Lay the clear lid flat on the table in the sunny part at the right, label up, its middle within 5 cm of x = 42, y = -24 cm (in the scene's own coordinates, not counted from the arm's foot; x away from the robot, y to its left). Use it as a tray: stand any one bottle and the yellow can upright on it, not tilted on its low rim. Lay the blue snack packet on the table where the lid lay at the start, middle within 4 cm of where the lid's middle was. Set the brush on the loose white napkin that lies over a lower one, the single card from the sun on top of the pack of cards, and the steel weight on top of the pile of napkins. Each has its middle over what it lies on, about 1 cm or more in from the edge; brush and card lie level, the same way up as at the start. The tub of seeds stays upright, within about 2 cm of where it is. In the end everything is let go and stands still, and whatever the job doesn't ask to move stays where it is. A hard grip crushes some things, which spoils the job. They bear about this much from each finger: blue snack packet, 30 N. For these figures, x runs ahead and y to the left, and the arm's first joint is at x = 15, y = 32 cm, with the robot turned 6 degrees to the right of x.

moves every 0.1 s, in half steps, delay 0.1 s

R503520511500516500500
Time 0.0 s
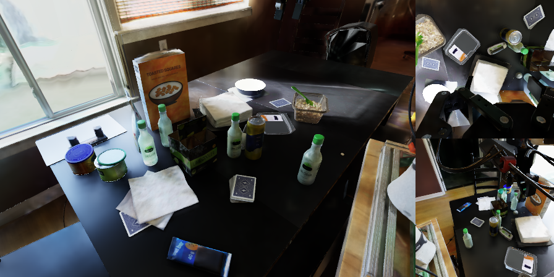C536 R553530423487599499425490435084e623439323

R508538521501532498500
R510556532501544498500
R511566540502552497500
R510568541500554496500
R509566543500554496500
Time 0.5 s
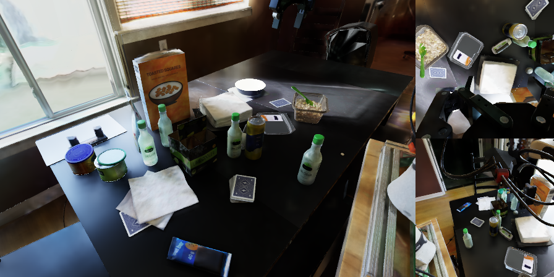C536 R555538427488599501412490454084e620439326

R509564543502554497500
R508564545502556497500
R509564543502556497500
R510564544502556497500
R510564544502556497500
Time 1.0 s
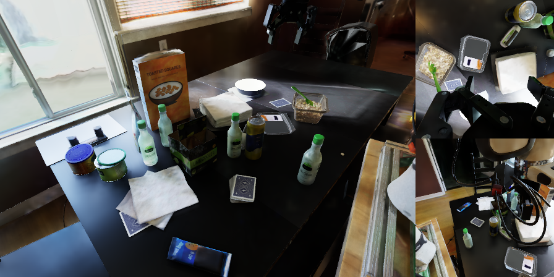C536 R557550434491600503401492486084e613439333

R510566544502556497500
R510566544500556496500
R510564544500554496500
R508564547500554496500
R506562551501554498500
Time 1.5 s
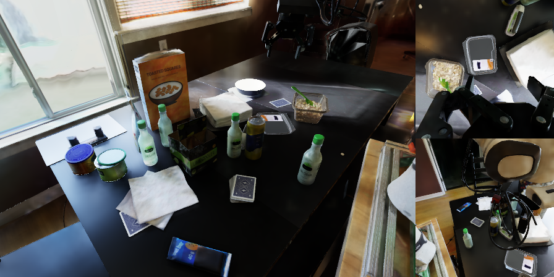C536 R560563440495600504402494520084e607441342

R505562553501556498500
R505562553499556497500
R505562553498556499500
R504562554500556500500
R504564554500558500500
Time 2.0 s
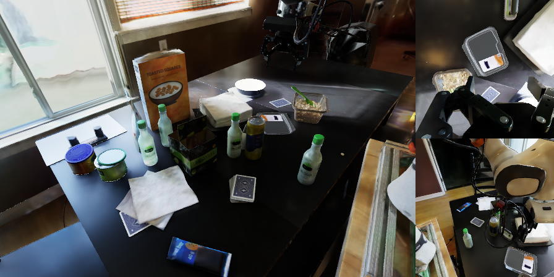C536 R562575446499600504414497551084e600444351

R506564555500558500500
R504564554499558502500
R504564554499556502500
R504564554499556502500
R506566555500556500500
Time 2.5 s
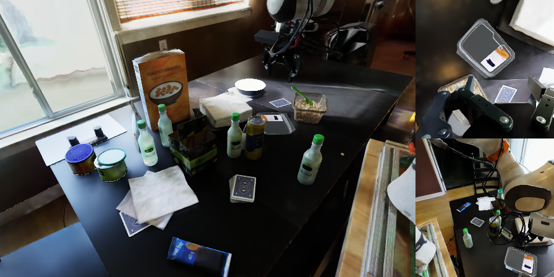C536 R565586453500600503436498577084e593450361

R506566555500558500500
R506566555500558500500
R503566556501556503500
R505566557501556503500
R504562554501554503500
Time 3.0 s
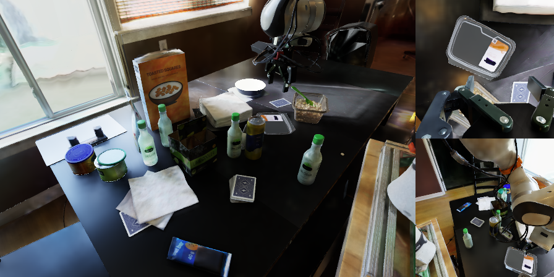C536 R567599459501600500466500594084e586458370

R504554550502548501500
R502546546502542501500
R498530537502528501500
R499524532502524501500
R499518528502522501500
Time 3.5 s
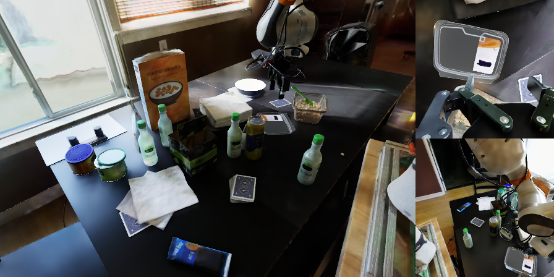C536 R568607464501600500486501599084e582465376

R499516525501522503500
R499516525501522503500
R500516523501520503500
R500516523501520503500
R499516521501518503500
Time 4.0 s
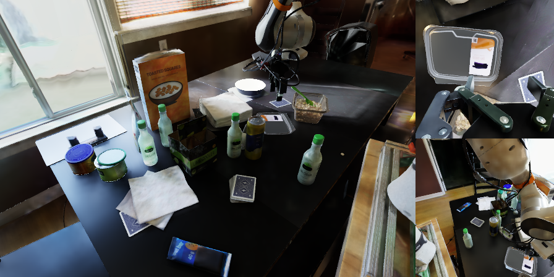C536 R569610467501600499497501600084e581468378

R497510517502514501500
R496506514502510501500
R494502513502508501500
R495498511502506501500
R495498511502506501500
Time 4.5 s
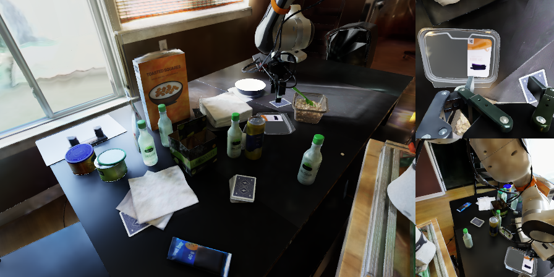C536 R569612468501600499501501600084e581470380

R496498510
R497498508
R497500505
hold
hold
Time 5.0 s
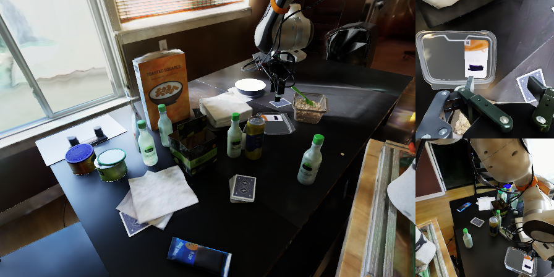C536 R569612469500600500504500600084e580470380

hold
hold
hold
hold
hold
R502522497499500502460
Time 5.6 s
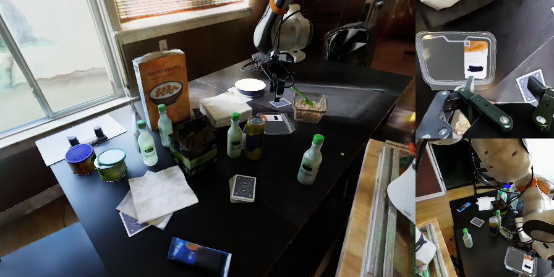C536 R568612469500600500504500600084e580471380

R503546495499500502460
R505544496499498502460
R502552501502498501464
R499550506502496501474
R496548507502496504484
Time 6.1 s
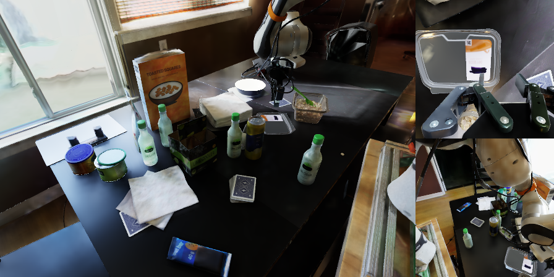C536 R570619467502600499506501600043e578474382

R496536510502496504494
R496532510502494504500
R498526511502494504500
R496524510504494505500
R495524508504494505500
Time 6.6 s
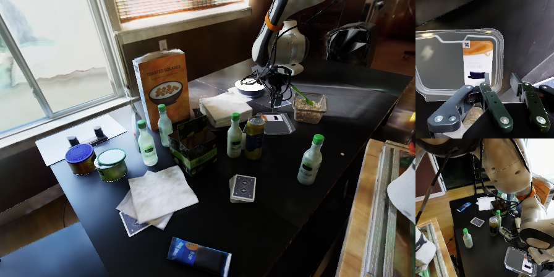C536 R570624467502600498506501600036e577478384

R495524508503494507500
R496524507501494506500
R497524508501494506500
R496518510502494504500
R496512510502494504500
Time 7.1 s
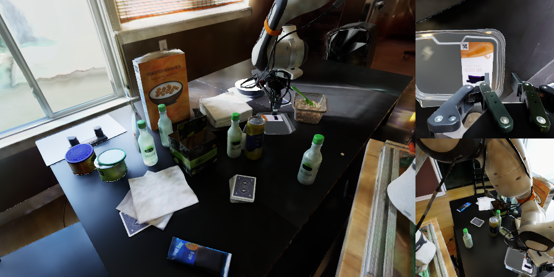C536 R570628467502600498506502600036e577480385

R495506508504494505500
R496504507504494505500
R494502506504494505500
R495502504502494504500
hold
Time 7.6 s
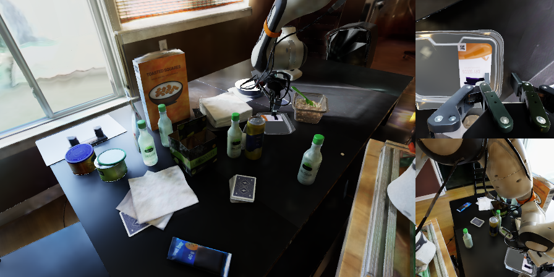C536 R569629468501600499505501600036e577481386

hold
R500500500501498503463
R500500500499500502463
R501498498500500500466
R499500497500500500476
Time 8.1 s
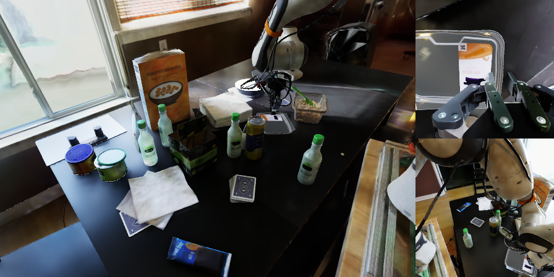C536 R569629469500600500503500600019e578481387

R500500496500500500486
R500500496500500500493
R500500496500500500493
R500500496500500500493
R500500496
R500500496
R500500496
R500500496
R500500496
R500500496
R500500496
R498492496498494499493
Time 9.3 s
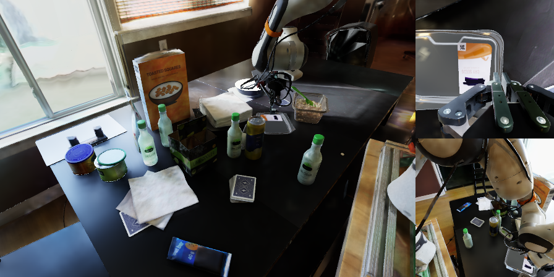C536 R569629469500600500503500600007e578481387

R492482497498488499493
R488476497498480499493
R484470499498476499493
R485464502498474499493
R486460503499474497493
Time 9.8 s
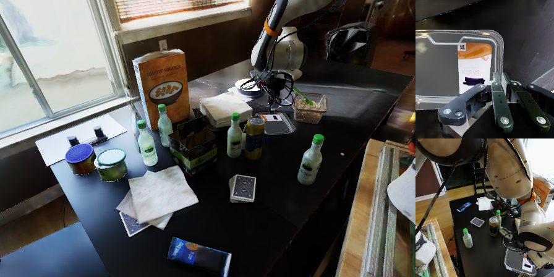C536 R566628468498600500493500600007e578480386

R487460502499472497493
R487460499498472496493
R485456498498474496493
R483452497498476496493
R483446494496480495493
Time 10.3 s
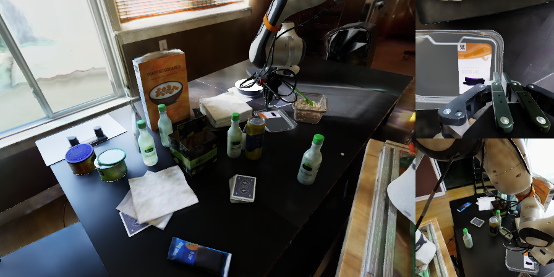C536 R563623469498600502478498598007e579477384

R482444491496484495493
R485440490496486495493
R489440491496486495493
R494438491496486495493
R497438493497486493493
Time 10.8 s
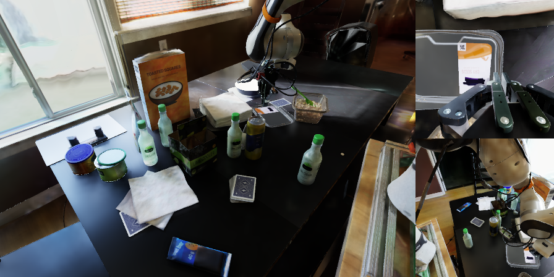C536 R557616467497600501471498596007e579473381

R505436496497488493493
R509434496497490493493
R523422505497488493493
R536408513497484493493
R555408525497482493493
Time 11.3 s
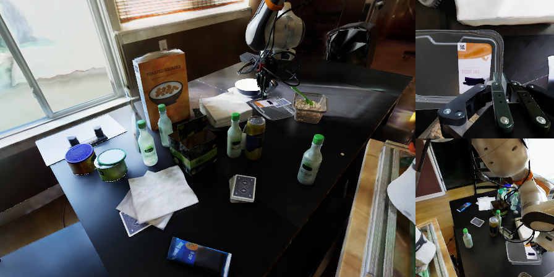C536 R557607468497600501464498593007e581468378

R570414534497482493493
R583432545497482493493
R592448553497482493493
R592462560497480493493
R592470564498480492493
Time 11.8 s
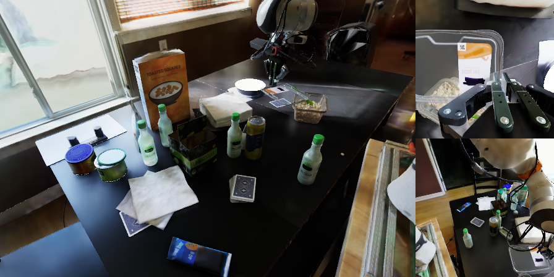C536 R569597474496600501454498589007e587464377

R590474568498480492493
R588480571498480492493
R588486574498480492493
R590492575496480491493
R592496576495480492493
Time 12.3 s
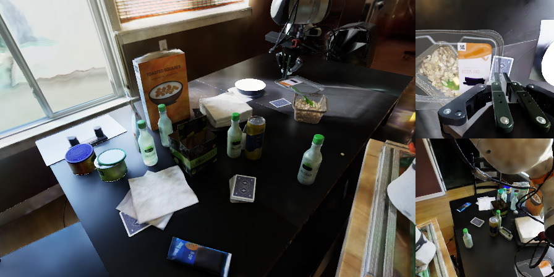C536 R584593484496600502445497583007e593466382

R591498578495480492493
R591500578497480493493
R588502578497480493493
R586504577497482493493
R585506576497482493493
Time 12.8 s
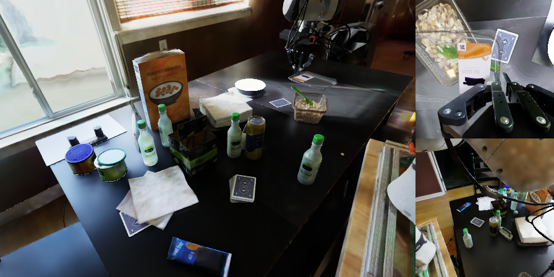C536 R600594494497600501436497576007e599472388

R586512574495480492493
R586518574495480492493
R585528572495480492493
R585536572497480493493
R579548566497484493493
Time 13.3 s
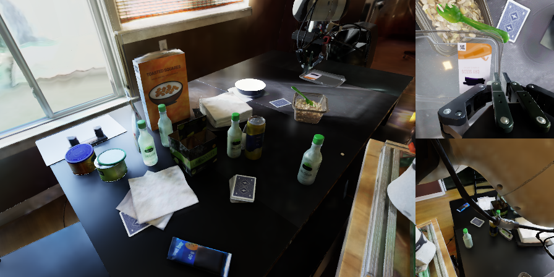C536 R614598504497600501427497569007e605481395

R574558563497488493493
R556572549497492493493
R538582540497494493493
R521590530497496493493
R510592525497498493493
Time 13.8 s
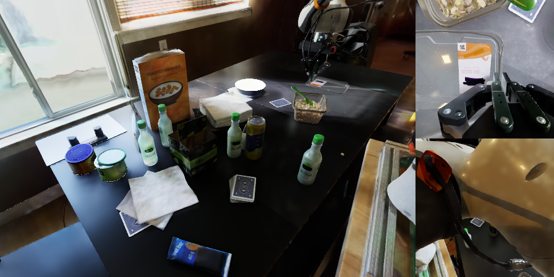C536 R622611509497600500424498566007e609494401

R509564524499498494493
R507556523
R506548520
R504546517
R506532518
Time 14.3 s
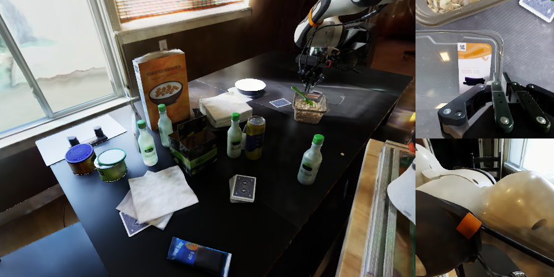C536 R621624509498600498424500564007e610503404

R501522510
R496510507
R493504503
R492502497
R493502493
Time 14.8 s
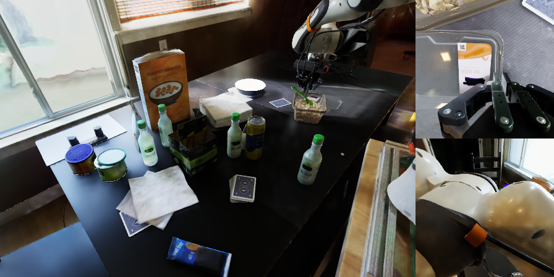C536 R620628508498600499423499564007e609505404

R495500492
R493498489
R492496483
R490498482
R493498484
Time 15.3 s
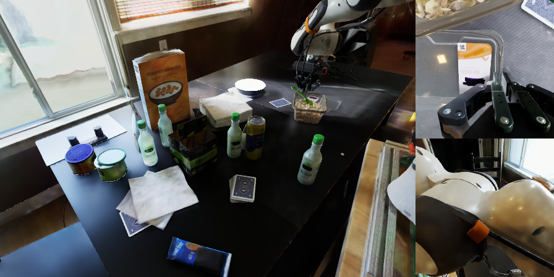C536 R618629508498600500423498564007e608504404

R497498486
R500498488
R502498489
R501498491
R501498491
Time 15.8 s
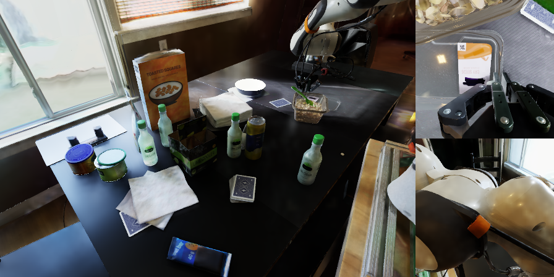C536 R618629507498600500423498564007e607503404

R501498494
R505498496
R506498499
R504498500
R506496501
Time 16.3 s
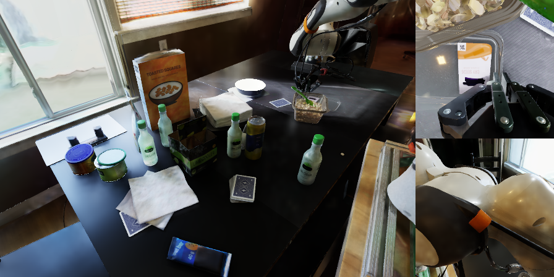C536 R617629506499600499424500565007e607502404

R505496503
R503496502
R503498502
R501498503
R501498503
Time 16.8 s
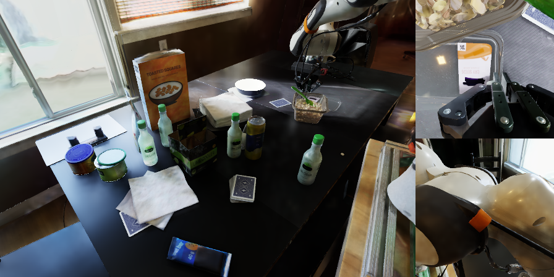C536 R618629505499600499424500565007e607502404

R501498503
R501498503
R496496500
R493496496
R489496491
R487496487
R488496485
R489496484
R493496489
R495498492
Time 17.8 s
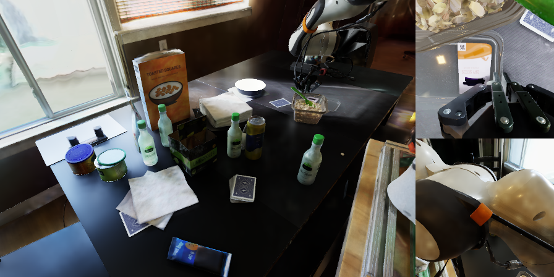C536 R616629504499600498424501565007e606501403

R498498496
hold
hold
hold
hold
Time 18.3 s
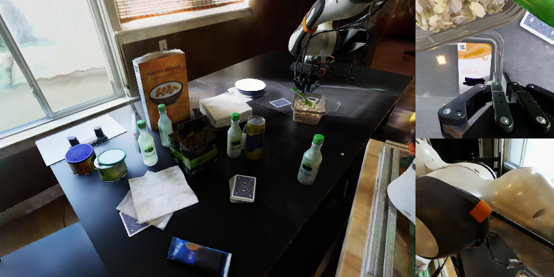C536 R616629503499600499424500565007e605500403

hold
hold
hold
hold
hold
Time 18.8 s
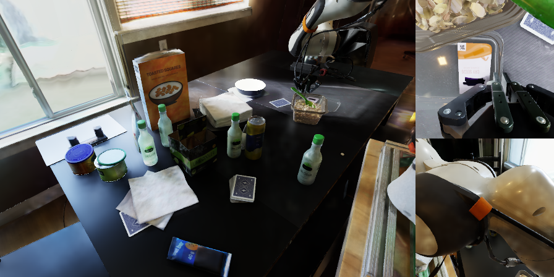C536 R616628503500600499424500565007e605499403

hold
R497502498
R494502494
R494502494
R495500497
R497500498
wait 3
R498500499500500500520
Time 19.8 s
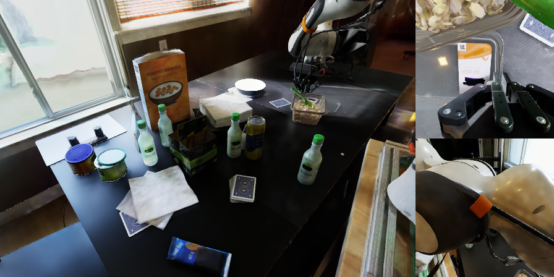C536 R615629502500600499424500565007e605499403

R498500499500500500520
R498500499500500500519
R499500502500500500509
hold
hold
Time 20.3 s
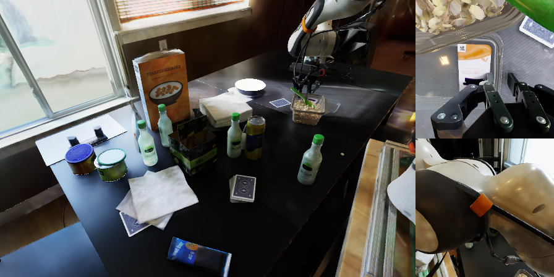C536 R615629502500600499424500565026e605499403

hold
hold
R501474503502504501540
R501446503502510501540
R492424497500516500540
R485412490500522500539
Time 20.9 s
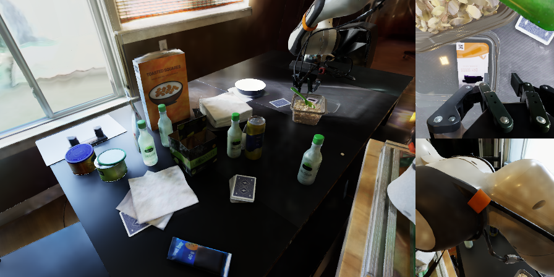C536 R614624504499600501426499568047e604496401

R468414480496524500530
R457418471496526500521
R443432467493526500511
R435442464493528500500
R429456463494528501500
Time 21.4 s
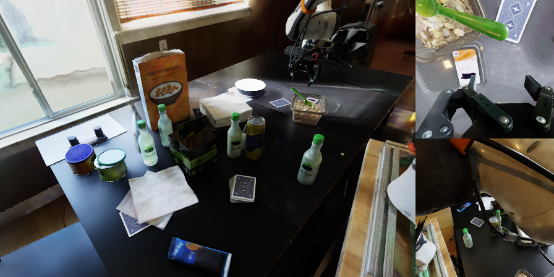C536 R607610503500600502437498577077e600487398

R425466465494528501500
R422478463494528501500
R421486465494528501500
R423502464494528501500
R425516465494526501500
